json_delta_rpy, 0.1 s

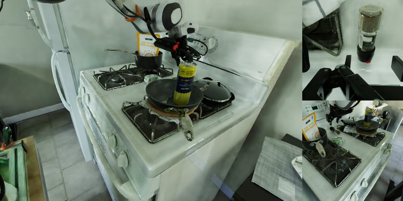R 821 96 93, 36 -6 -93, 12 99 -1, 67. Camera 227 -390 341, 53 66 -53, 79 -61 4

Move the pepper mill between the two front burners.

{"arm": {"position": {"x": -0.1, "y": -0.5, "z": -0.5}, "grip": 0.75}}
